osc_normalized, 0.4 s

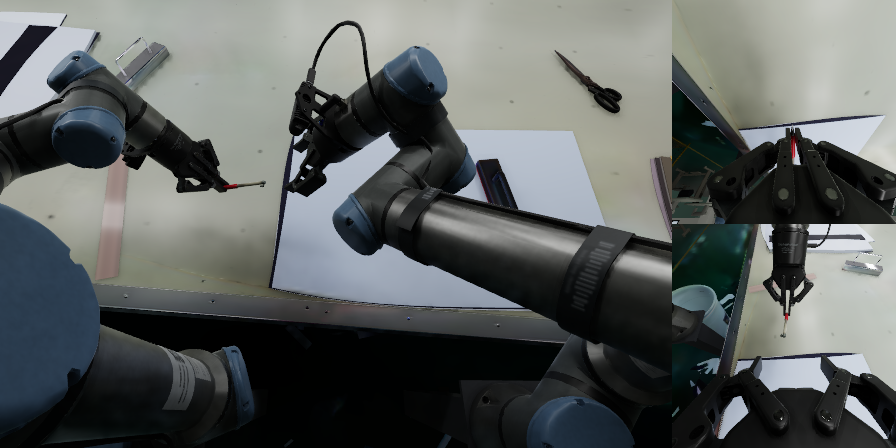R 445 90 213, 7 63 -77, 99 -10 0, 88. L 461 259 126, -8 -45 -89, 98 -18 0, 9. Camera 74 2 748, 43 0 -90, 1 -100 0

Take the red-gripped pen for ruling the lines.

[0.006, 0.121, -0.062, 0.011, -0.004, 0.043, -1.00, -0.020, -0.040, 0.026, -0.029, 0.009, 0.105, 0.99]
